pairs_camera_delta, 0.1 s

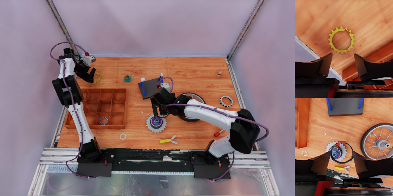R 84 63 916, -19 -7 98, 96 -23 17, 80. L -402 -138 1128, 32 12 94, 79 51 -34, 81. Camera 936, -2 -51 -86

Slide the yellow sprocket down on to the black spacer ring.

R: position x=-11 y=+17 z=+7 rotation rx=+2.2 ry=+8.2 rz=+8.1 grip=-40 | L: position x=+0 y=+0 z=+0 rotation rx=+0.0 ry=+0.1 rz=+0.0
